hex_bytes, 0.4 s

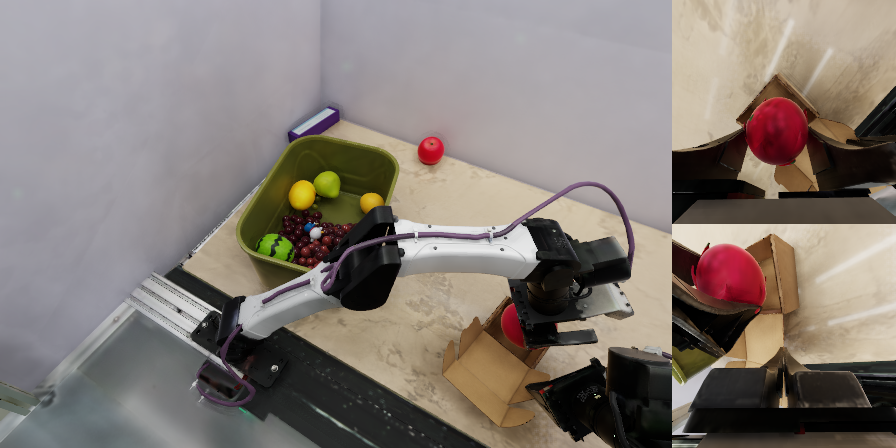R 336 637 165, 8 80 60, 49 49 -72, 1. L 359 641 279, 42 91 -1, -3 0 -100, 78. Camera 741, 1 78 63, 100 -1 0

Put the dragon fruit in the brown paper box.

800800800800800800FFF7C780088F80681580234F
